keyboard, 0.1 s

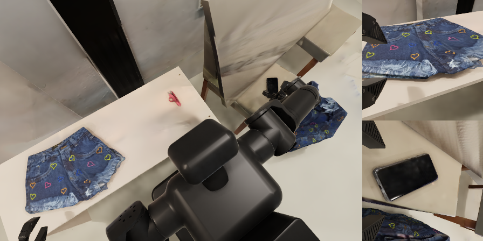R 619 1232 585, 26 77 58, 90 2 -44, 108. L -576 919 -140, -12 69 72, 14 73 -67, 60. Camera 1038, 0 95 32, 100 0 0

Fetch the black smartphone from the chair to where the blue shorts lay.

R> d1 f3 w3 q1 x1
